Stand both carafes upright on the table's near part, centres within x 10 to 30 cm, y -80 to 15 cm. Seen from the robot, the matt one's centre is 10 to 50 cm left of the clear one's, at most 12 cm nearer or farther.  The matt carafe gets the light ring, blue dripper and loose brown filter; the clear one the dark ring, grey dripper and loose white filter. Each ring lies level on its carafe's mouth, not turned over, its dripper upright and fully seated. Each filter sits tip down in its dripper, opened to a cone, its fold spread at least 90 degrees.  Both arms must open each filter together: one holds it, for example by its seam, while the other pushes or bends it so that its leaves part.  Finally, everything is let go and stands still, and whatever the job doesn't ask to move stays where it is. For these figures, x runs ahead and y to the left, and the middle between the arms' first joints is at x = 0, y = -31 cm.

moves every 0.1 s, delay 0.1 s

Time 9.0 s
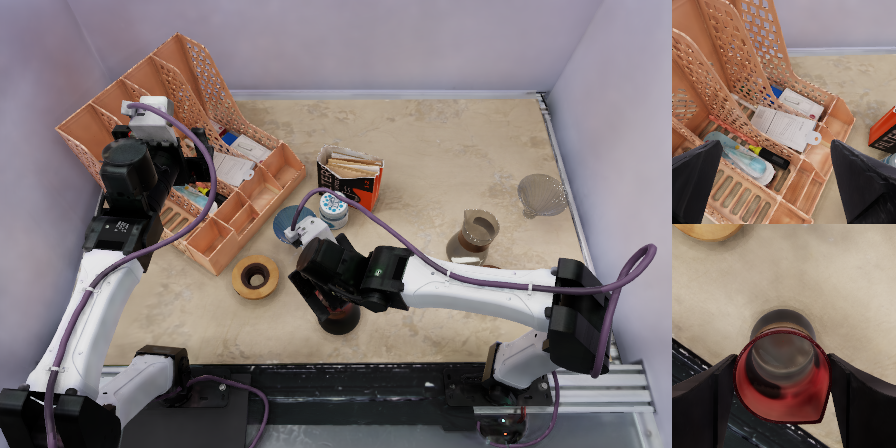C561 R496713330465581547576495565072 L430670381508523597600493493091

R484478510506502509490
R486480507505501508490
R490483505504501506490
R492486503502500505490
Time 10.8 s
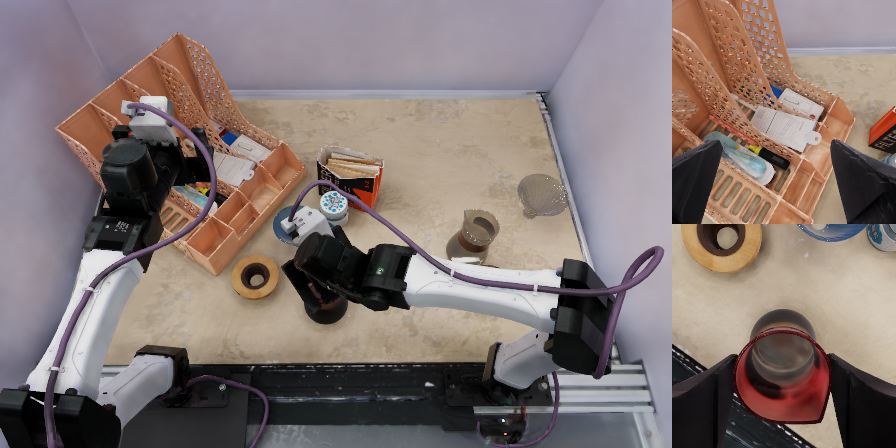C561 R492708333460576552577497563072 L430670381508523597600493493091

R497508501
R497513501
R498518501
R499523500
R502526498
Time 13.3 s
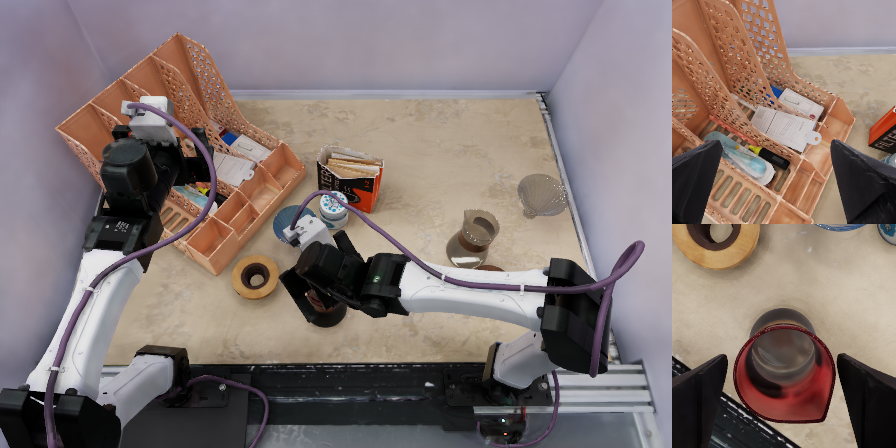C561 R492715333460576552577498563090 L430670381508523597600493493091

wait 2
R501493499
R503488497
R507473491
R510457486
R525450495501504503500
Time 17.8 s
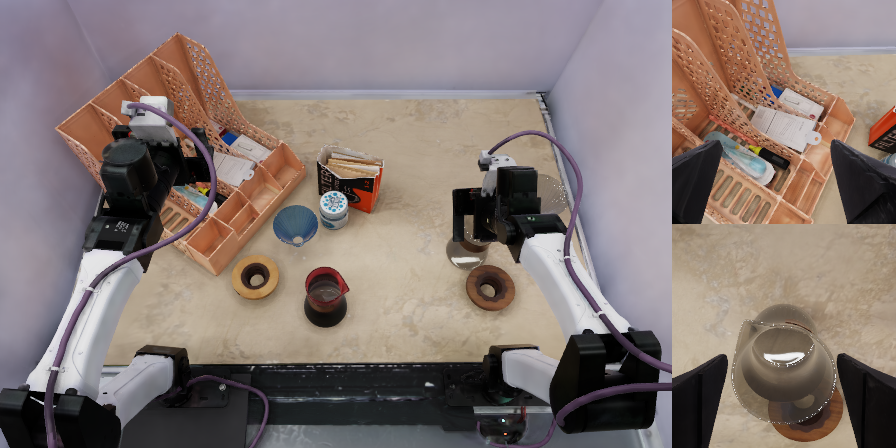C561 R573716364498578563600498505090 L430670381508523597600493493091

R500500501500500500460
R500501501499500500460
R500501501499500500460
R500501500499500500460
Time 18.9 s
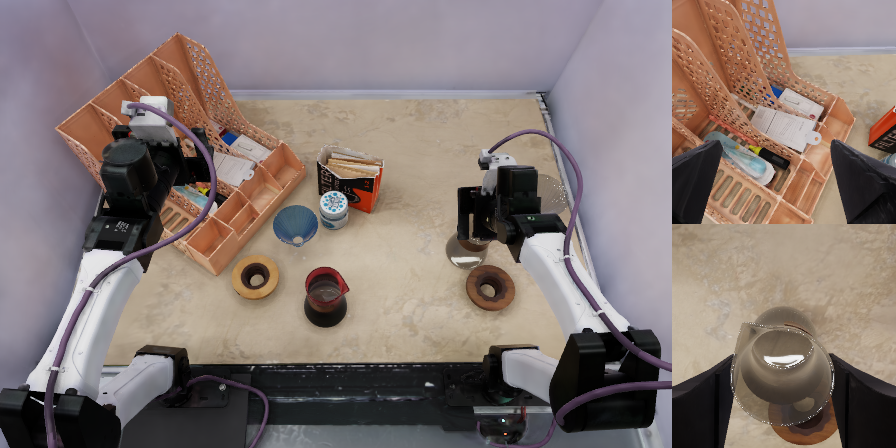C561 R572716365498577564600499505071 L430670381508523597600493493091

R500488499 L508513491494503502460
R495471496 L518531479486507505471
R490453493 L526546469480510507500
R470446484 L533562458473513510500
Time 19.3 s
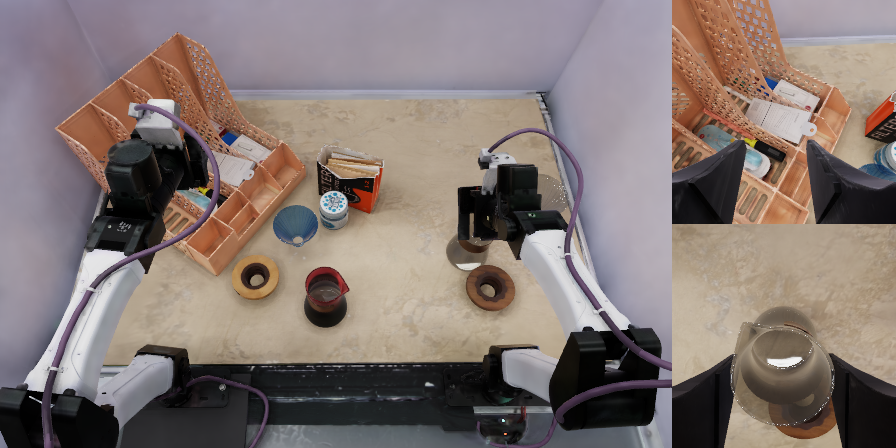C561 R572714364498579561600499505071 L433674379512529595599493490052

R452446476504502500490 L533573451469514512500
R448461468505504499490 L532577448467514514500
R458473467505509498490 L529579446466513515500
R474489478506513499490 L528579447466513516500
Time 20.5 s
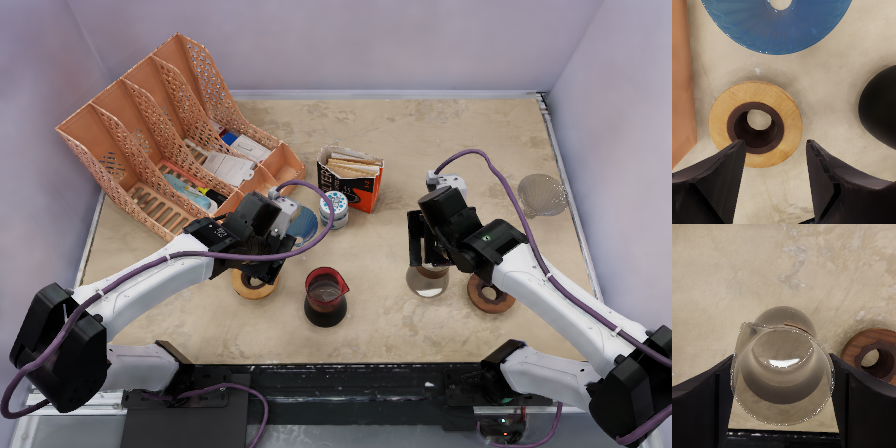C561 R548712349498581558600497507071 L462724345522589540588500452051

R500491507508504501490 L498509488494500502500
R500491507507504501490 L497506489495500502500
R501491506507504501490 L497505490496500502500
R501491505506503501490 L497505490496500502500
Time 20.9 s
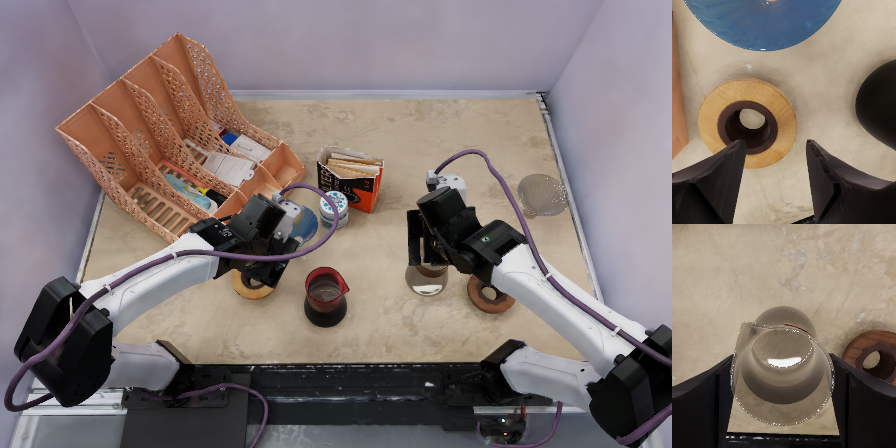C561 R547711349499580560600497505071 L463725344521590538588499452051

R501493504505502501490 L497505490496500502500
R500496502503501501490 L496505491496500502500
L496504494497499501500
L498503496
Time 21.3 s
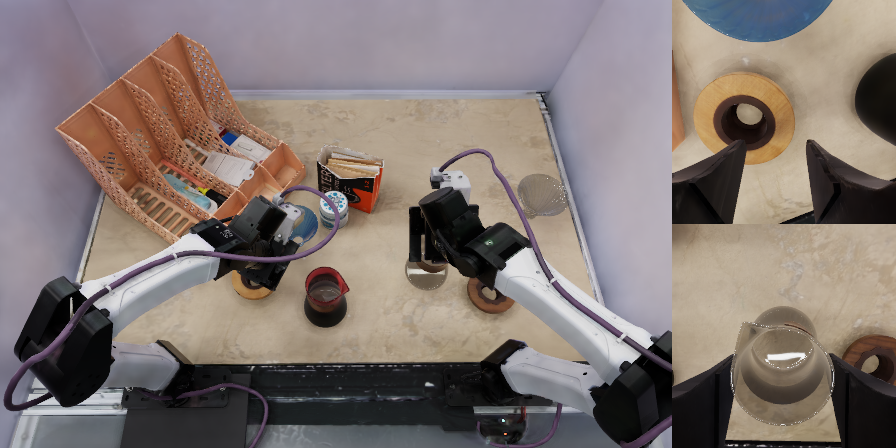C561 R548709350500577564600498503071 L462726343520591535588499452051

L499501498
hold
hold
hold
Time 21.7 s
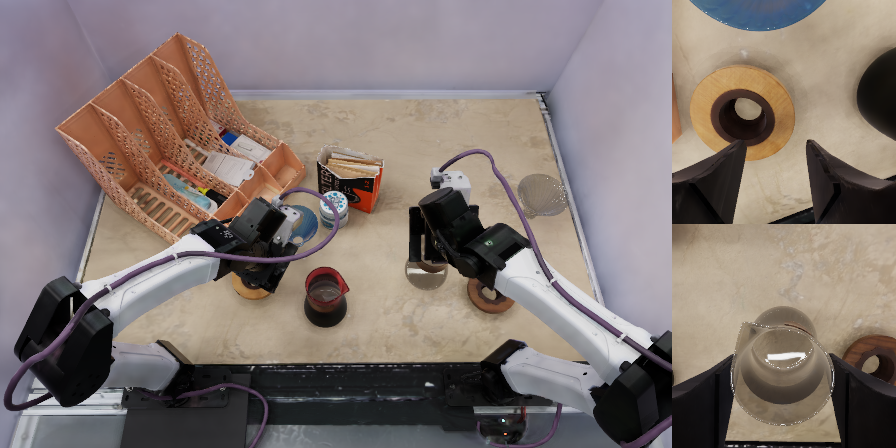C561 R548709350500577564600498503071 L462726342520592534588499453051

R499502501 L502502503
R499503502500499500490 L504504505502500499500
R498508502 L505513506502500498500
R498513502501499501490 L507519508503500498500
R499516501 L507524508503500498500
R499516501500499500490 L508524509503500498500
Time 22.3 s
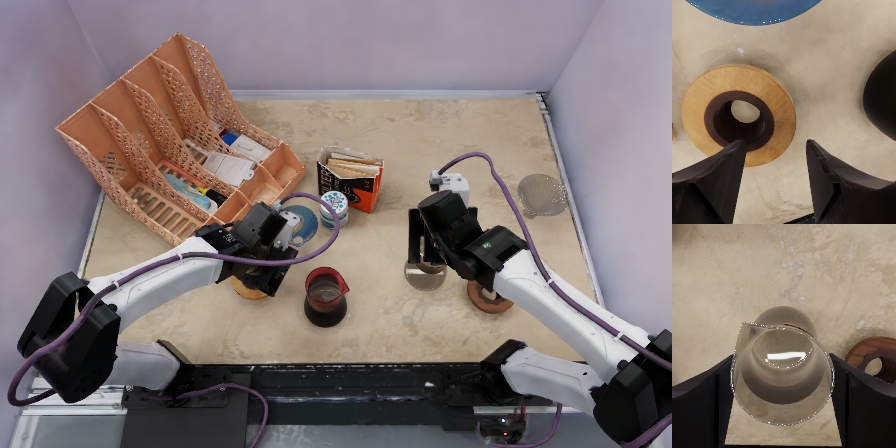C561 R548712350500577564600498503071 L461731341519593533588499453051

R499511501 L507518508503500498500
R498507502500499500490 L506513507503500498500
R498504502 L506505507504501498500
R499502501 L506502506503501498500
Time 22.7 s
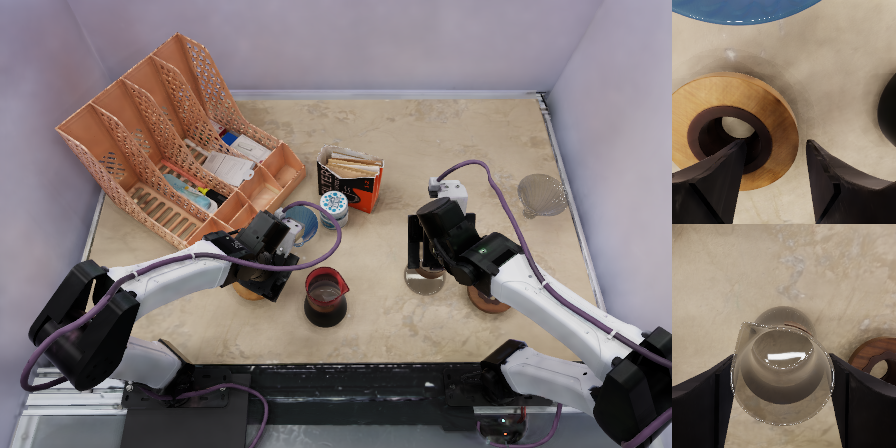C561 R548716350500577564600498503071 L461738341518593532588499453051

R499503501 L505500506503500498500
R499503500 L504499506503500498500
R499503500499499500521 L504499506502500498460
R500503500499499500521 L504499505502500499460
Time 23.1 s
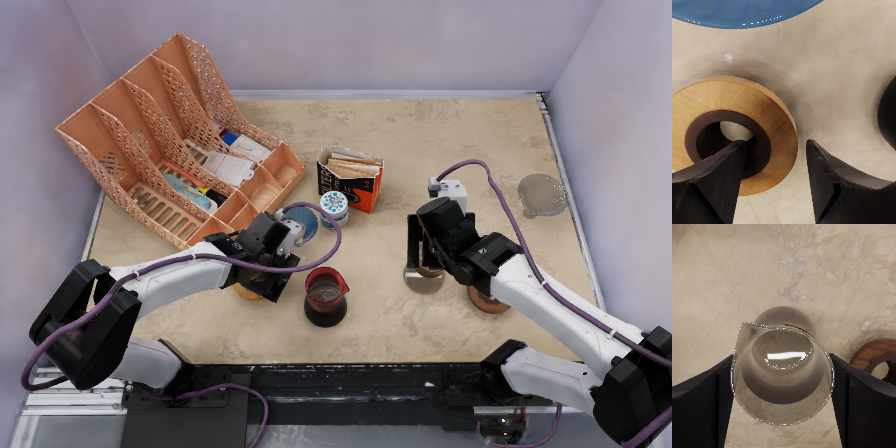C561 R548716350500577564600498503071 L462738341519593533588499453045

R500502500499499500520 L504498505502500499461
R501503498 L503498504502500499470
R501504497 L503498504502500499469
R501504497 L503498503502500499469
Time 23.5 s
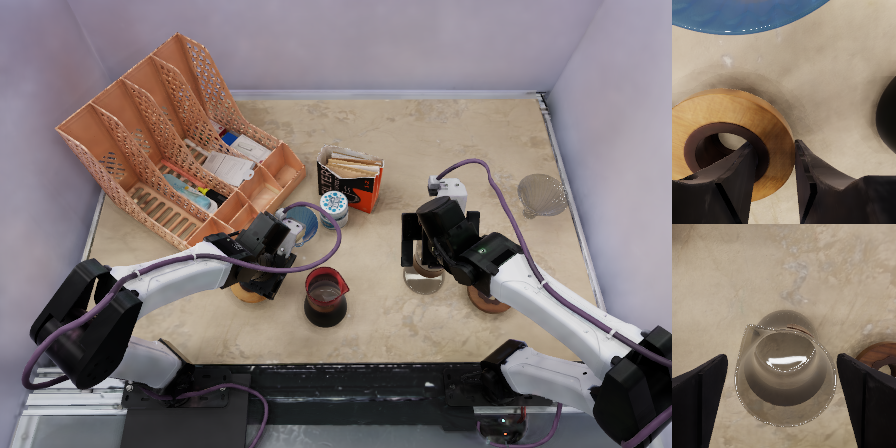C561 R547715351499576565600499503090 L462738341520592533588498452032

R501504497 L501499502
R501503497
R500502497
R500501497
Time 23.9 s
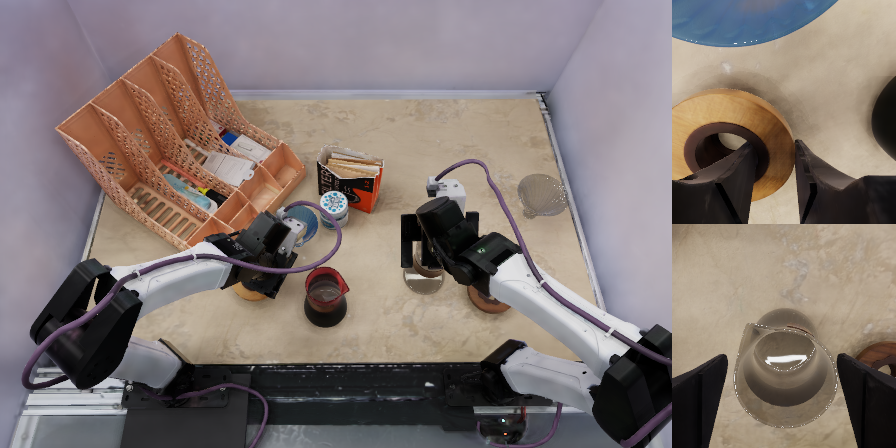C561 R547716351499576565600499504090 L463738342521592534588498452032

R501501498
R501501498
R501501498
hold
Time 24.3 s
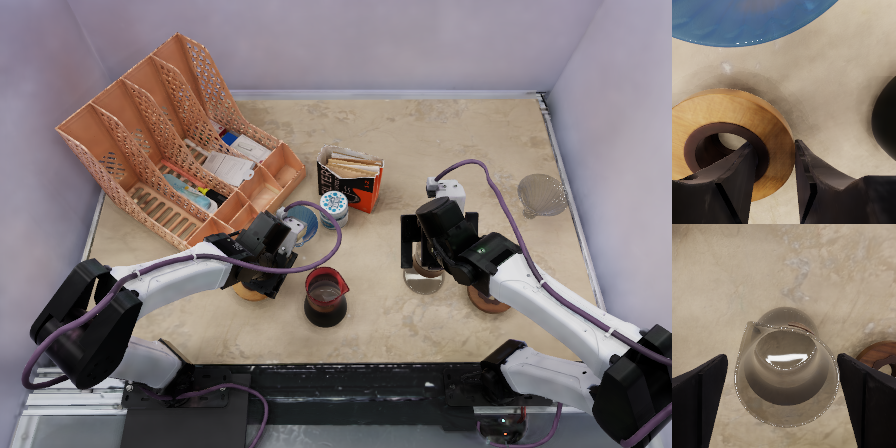C561 R547716351498577564600499504090 L463738342521592534588498452032

hold
hold
hold
hold
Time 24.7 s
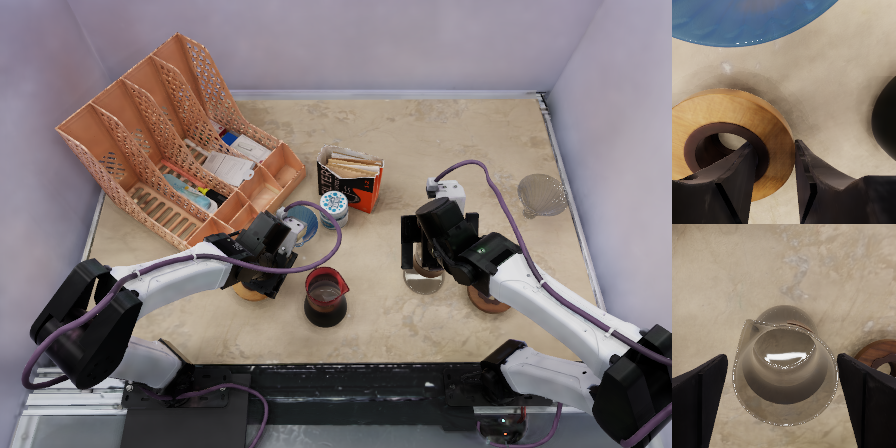C561 R547716350499577563600499504090 L463738342521592534588498452032

R500494498 L499493500
R500489496 L499487500
R501475489 L500467499500501500490
R500460485 L503446500
R513448486501503501500 L508420501501502498490
R528443488499505502500 L509408498501504499490
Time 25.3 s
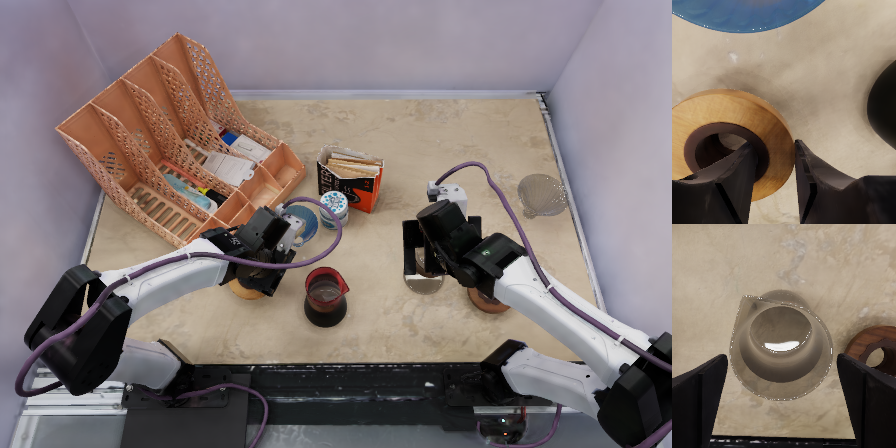C561 R548712346498579561600498506090 L463731342520592534588499452032

R555459488493508500500 L510411487499505501490
R572476486488508499500 L510420476496505503490
R572500486486503501500 L520439463495505504490
R562515488486497503500 L529454456494505505490
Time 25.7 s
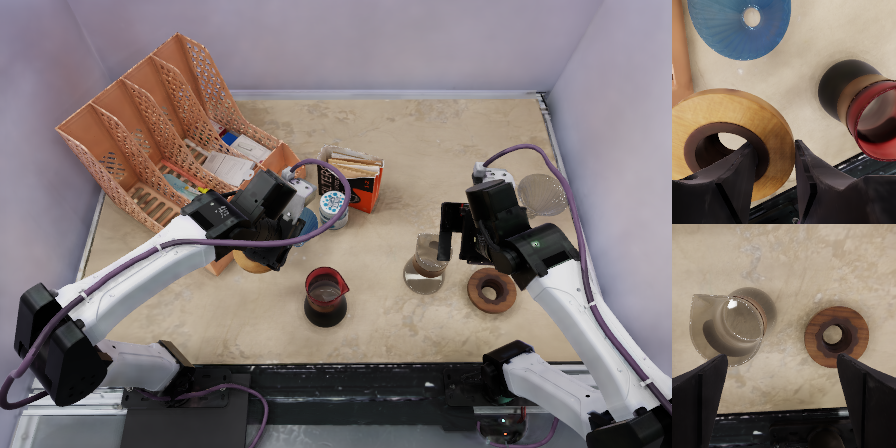C561 R565701344506581558600499491090 L470702343526589538585497447032

R545532493490493503500 L534482457495504505490
R535547497492492501500 L534503463496502505490
R523551499494491501460 L521512475497498504490
R519541506497493500460 L513511484498497503490
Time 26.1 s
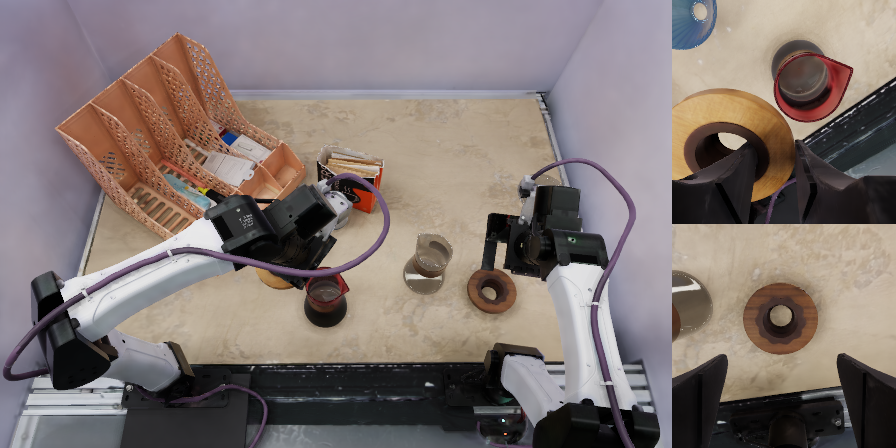C561 R584712338508589544599499485085 L483696330527591532579498439032

R518530511501495500471 L505505494499496501490
R516525511502496499500 L500502498500497501490
R512518509503497500500 L499502500
R509513507502498500500 L499502500
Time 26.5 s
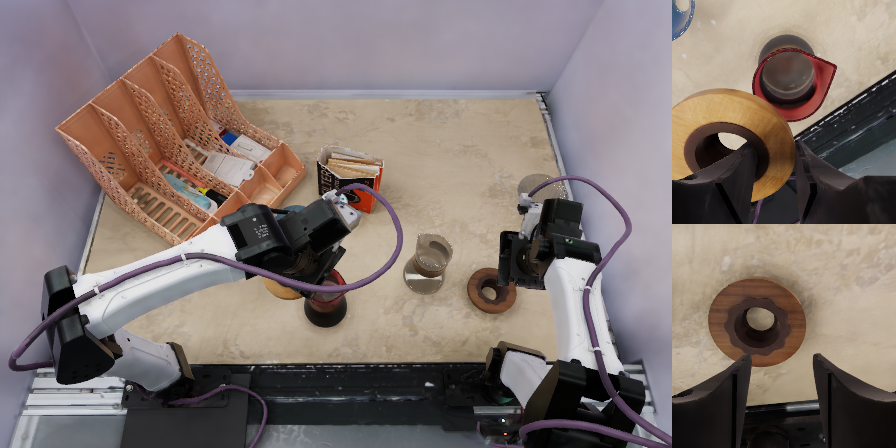C561 R589725336506593537599498488050 L485698327526591531581498441032

R505505508503498500500 L499502500
R502501509503498500500 L499502499
R501499508503498500500 L499502499
R500499507503499501500 L499502499
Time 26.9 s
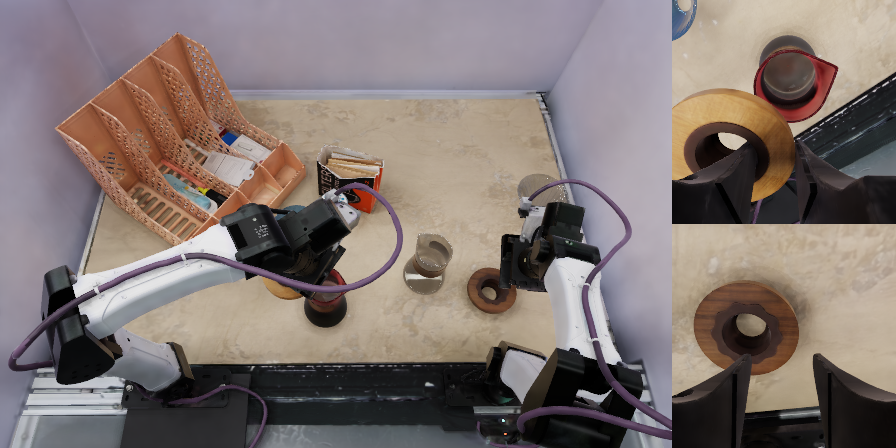C561 R590727337507593536599498488050 L485698327525591532581498442032

R500499506503499501500 L499502499
R500499506503499501500
R500499505
R500499503
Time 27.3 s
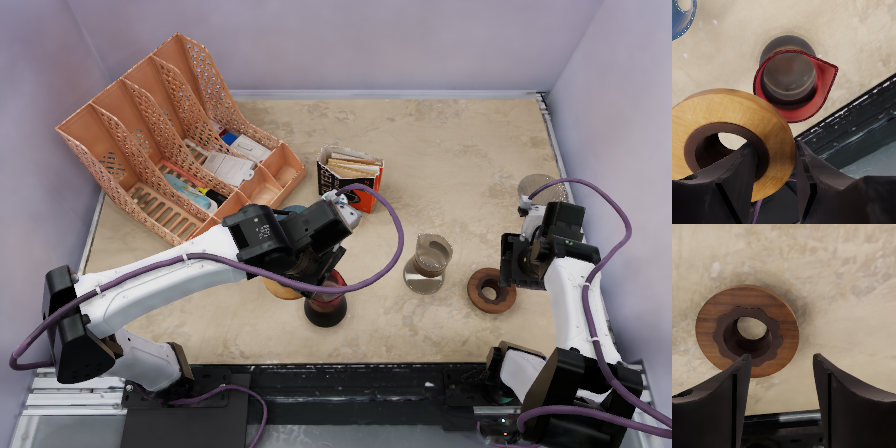C561 R590727338506592538599498489050 L485698327525591532581498442032

hold
hold
hold
hold
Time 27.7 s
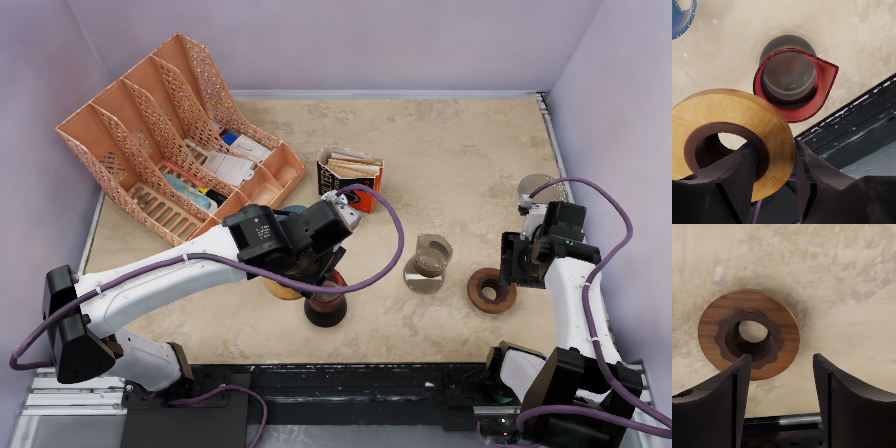C561 R590727338505592539599499490050 L485698327524592532581499442032

R501501500 L504501500
R501503500 L509501501
R501506500501500500500 L522503501
R502510500 L534502502501499499490
R502515501502500499500 L545498503502499496490
R502519503503500499500 L551494505503499493490
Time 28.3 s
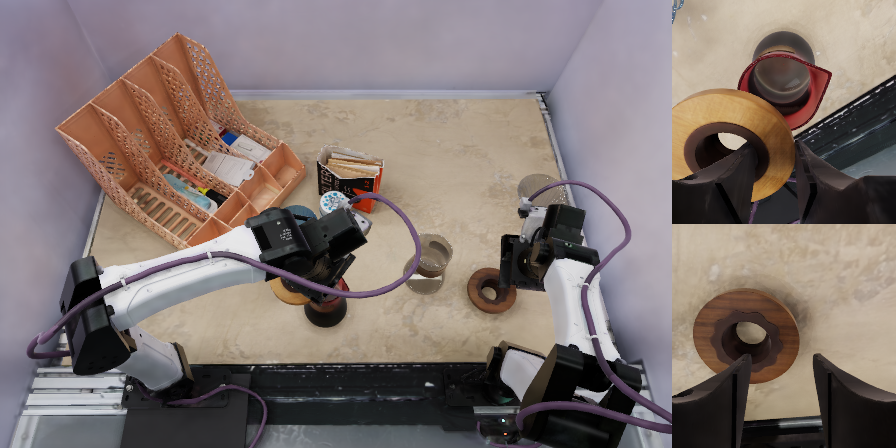C561 R591729338505592539599499489050 L489703326519594529581502441032

R501522503 L542497507504498491490
R501522504 L533502508504498491490
R501517503501500499500 L520506507503498492490
R501512503501500499500 L513511506503499494490
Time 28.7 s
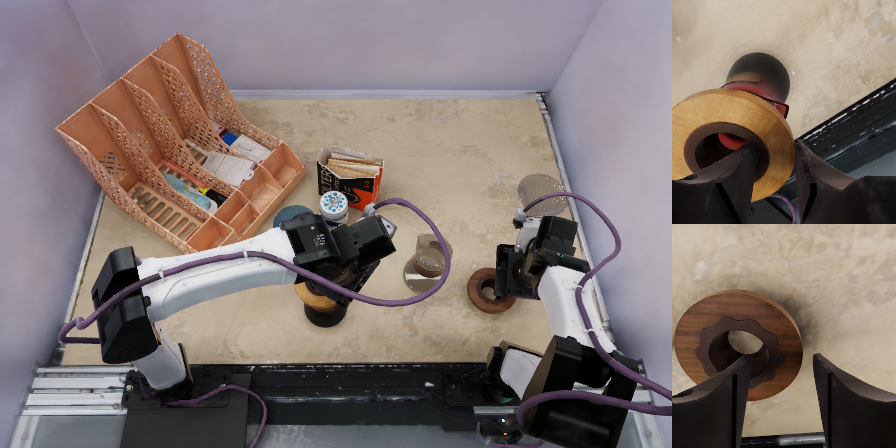C561 R590737336505592538599499489050 L499705326522593530581500441032

R501505503 L507513504501499497490
R501501503 L504509503
R501499503 L507502504502499497490
R501499502 L507499504502499497490
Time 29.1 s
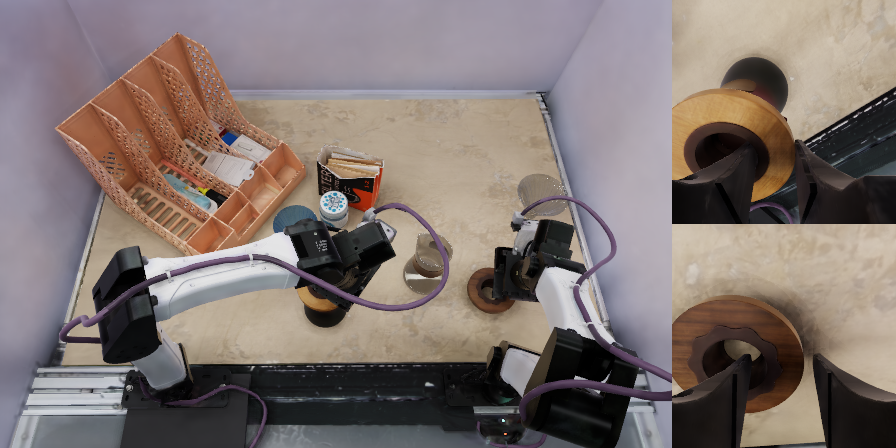C561 R590740337505592538599499489050 L499709326522593531581500442032

R500499501500500499460 L506499503501500497490
R500499501500500500460 L506499503501500497490
R500499500500500500461 L505499503501500497490
R500500499499500500470 L505499503501500497490
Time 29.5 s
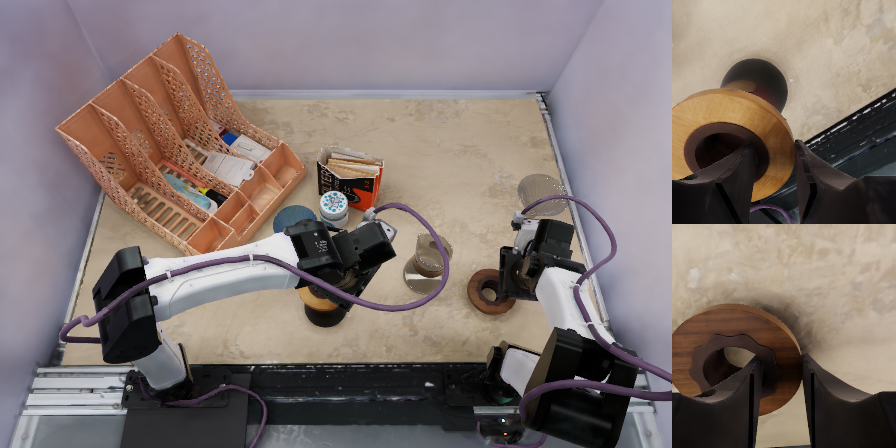C561 R591739337505592539599499489031 L500709326522593531581500442032

R500500500499500500470 L505499503
R500499500500500500470 L504500502
L503500502501500498514
L501500501500500499514
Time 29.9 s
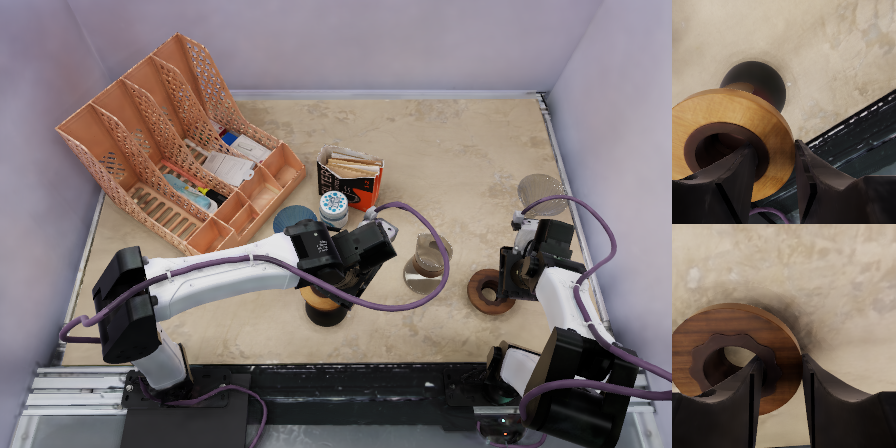C561 R591739337505592539599499489031 L501709327524592532581499442032

L500500501500500500513
L499498500
L499497499
L499497499
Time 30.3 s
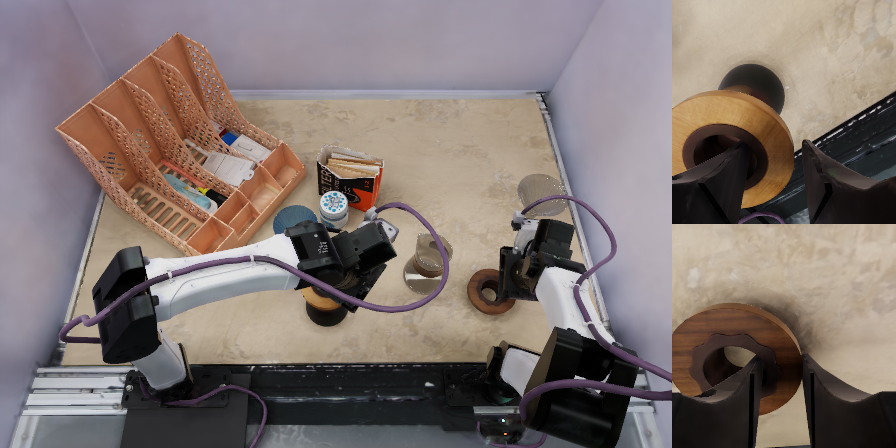C561 R591739337505592539599499489031 L501710327524592532581499442044

L499498500
L499497500
L499497500
L499497499
L500497500
L501497500
L502497501
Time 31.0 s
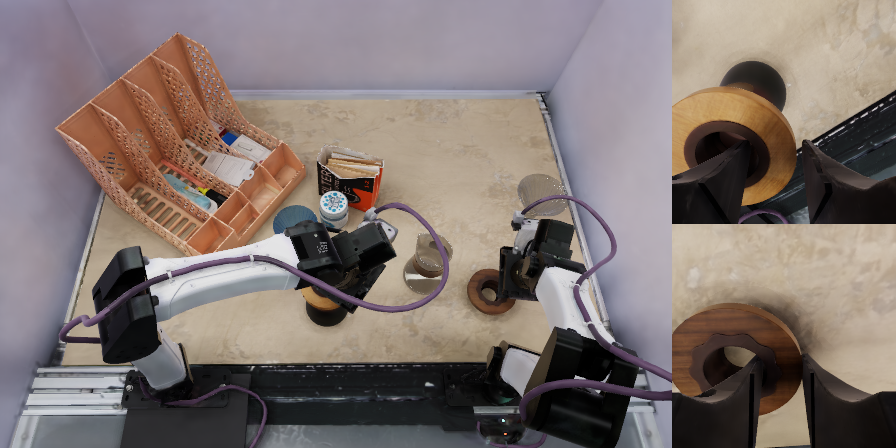C561 R591739337505592539599499489031 L501710327524592532581499442044

hold
hold
hold
hold
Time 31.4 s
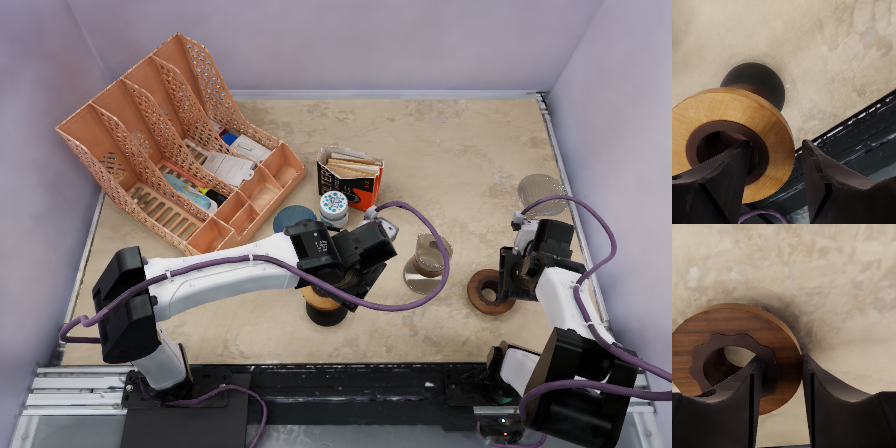C561 R590739337505592539599499489031 L501709327524592532581499442044

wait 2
R501494501 L500496500
R501488501 L500490500
R500470501 L499474501500499499500
R501453504501499499490 L498460501
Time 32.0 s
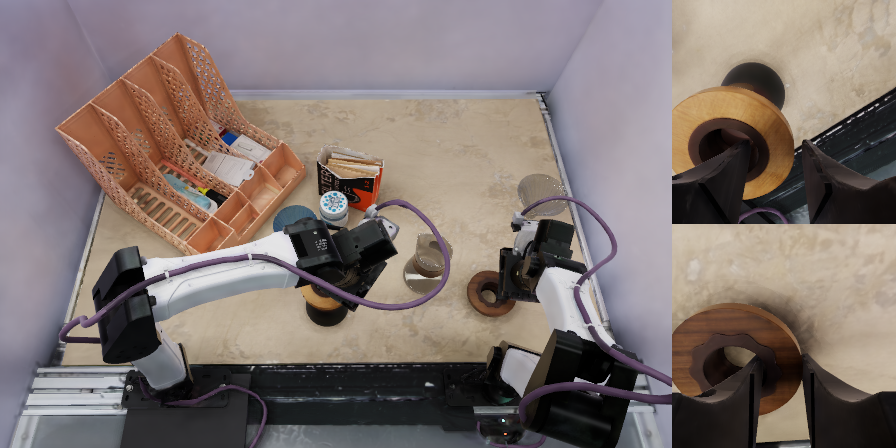C561 R590738336505593537599500489031 L501707327525591532581499442044

R501434504 L485455510500489496500
R500426501500498500490 L472457518500481494500
R496424494497497501490 L458470530500470490500
R493426489495497501490 L453472539502464485500
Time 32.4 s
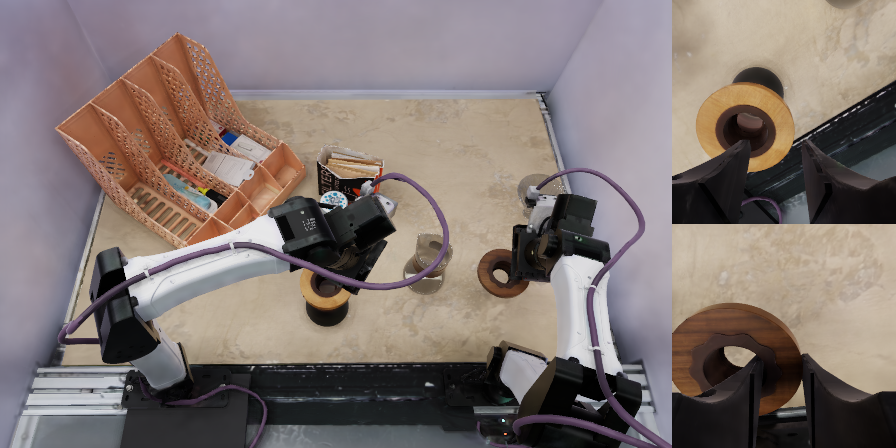C561 R592717340506590543599498490031 L500695331526590535586495449044

R478441488494496502490 L455485542504462481500
R466457489493496503490 L458504541504462481500
R448482492493497501490 L460525541503462482486
R440497496495501498490 L464534543504462481486
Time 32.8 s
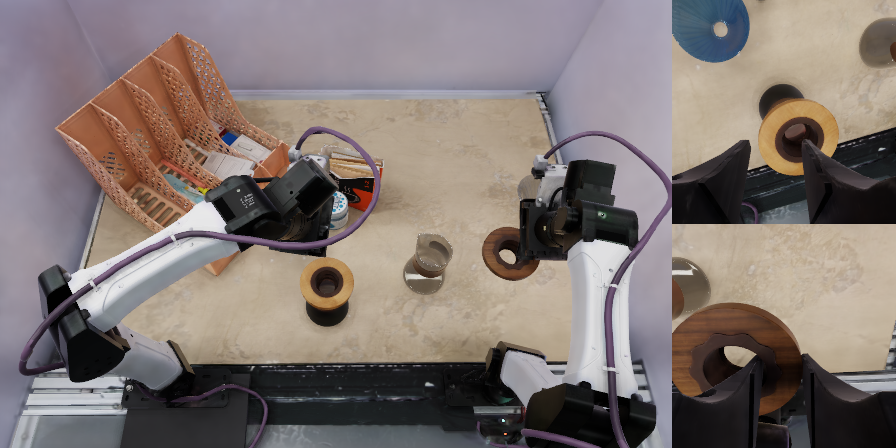C561 R585696340503590544600498498031 L484691342524585546597482484043

R431506501498504498490 L468534541505465482490
R427508506500506500490 L473529538507469482500
R435508509501510501490 L479527535508472483500
R441506513503511502490 L482530532508474484500
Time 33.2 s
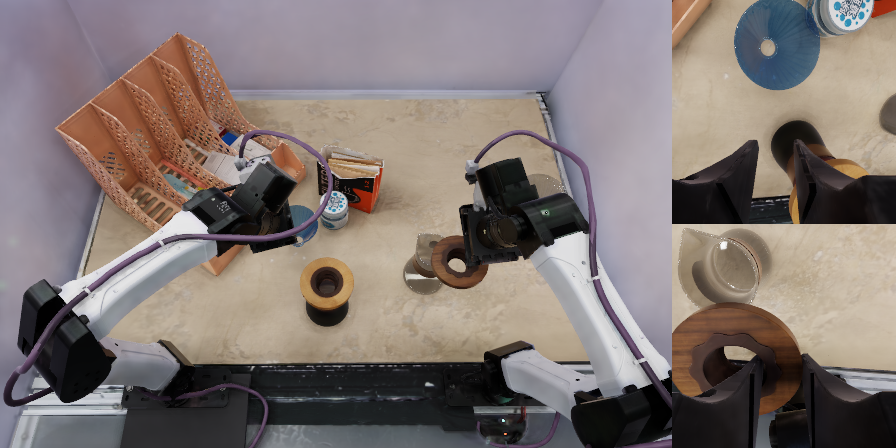C561 R560698337499593537599497512031 L472704351515583553594471518031

R452501515505511502490 L485530525506478487500
R459499516506510503490 L488529519505481489500
R474497515506509503490 L492520513505486492500
R486497514506508503490 L493517509504490494500
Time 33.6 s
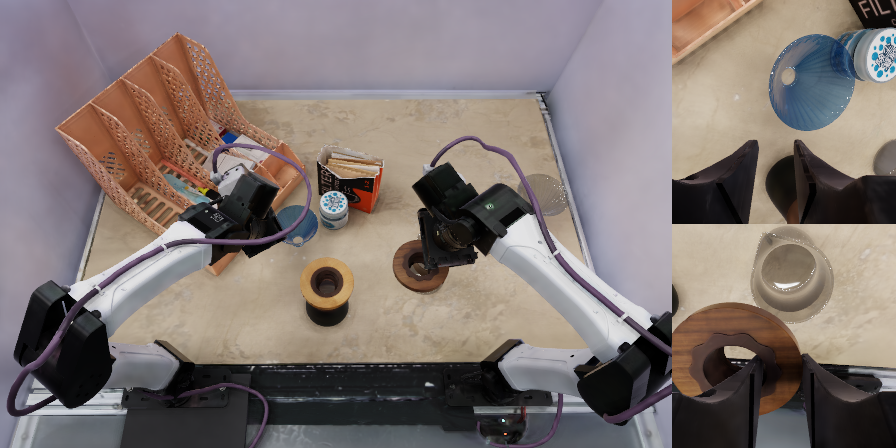C561 R545700337499594535599497510031 L466715356511582557585463537031

R495496513506507502490 L495510507503493496500
R497495513506506501490 L496506506503495497500
R497495512506505501490 L498503504503497498500
R497495512506504501490 L498504502502497499500
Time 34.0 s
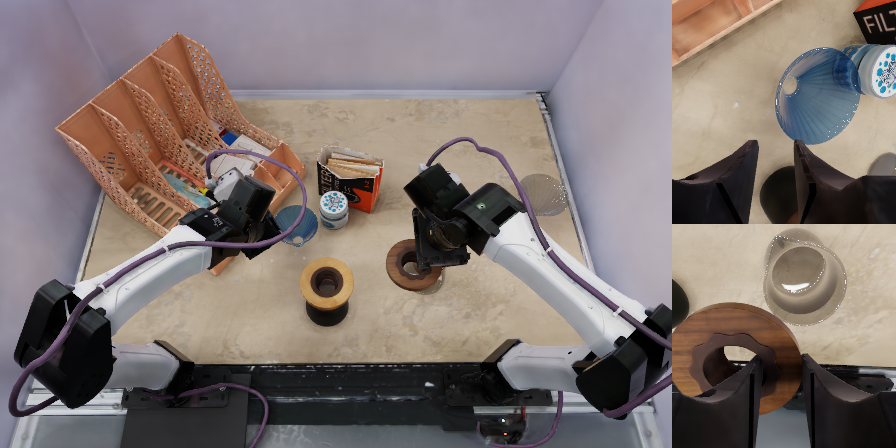C561 R544701337500594535600498506031 L465717358511581558582460541031

R497496511505503501490 L497505501502498499500
R498498508503502500490 L497505501
R499499505 L497504500
R499500502 L498500501
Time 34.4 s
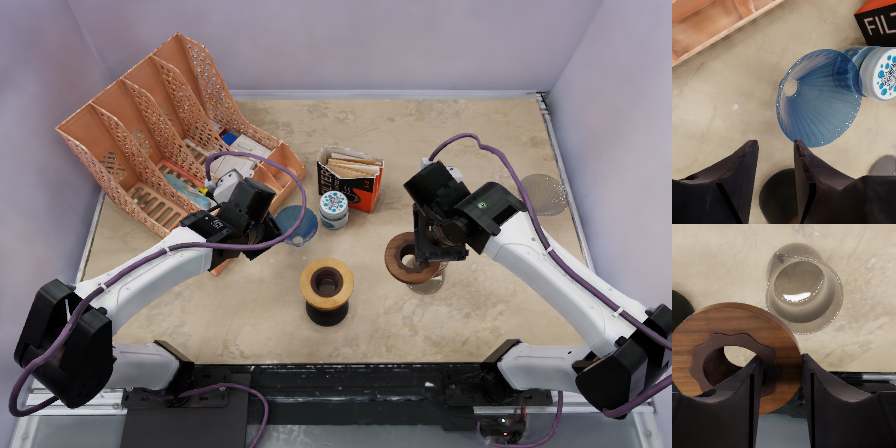C561 R543699340500592539600499503031 L465719358510580559582459541031

L499497502
L499497502
hold
hold
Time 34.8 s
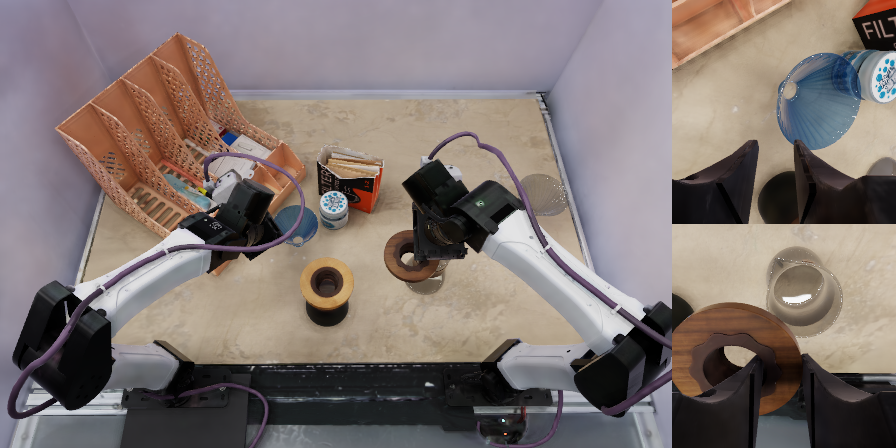C561 R543699341501592540600498502031 L465718358510579560581458541031

L499501499
L500501498
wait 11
R503501503500499501490 L501502503
R505502506 L503503507501500499500
R515503513501499502490 L505509514
R522505520501499503490 L507515520
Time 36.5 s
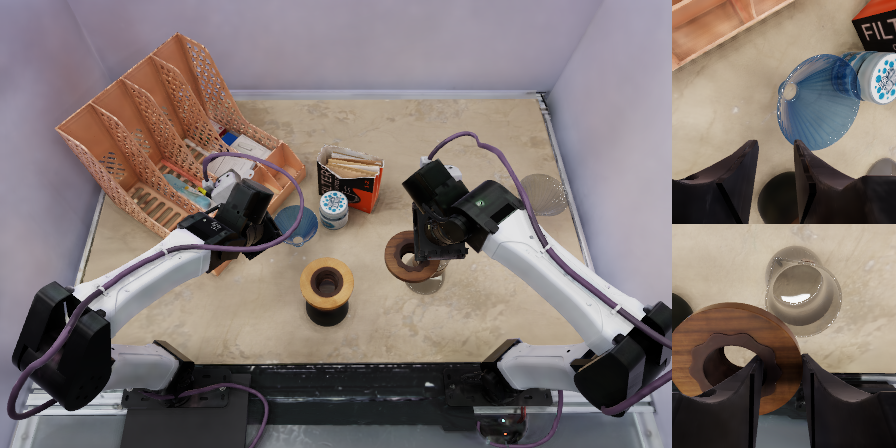C561 R544699341501592539600498503031 L465718359510579560581458541031

R529507525501499503490 L506522524
R531510526502497502490 L506524525
R523518518501495501490 L505519520501502499500
R514525511501495501490 L506514515501502499500
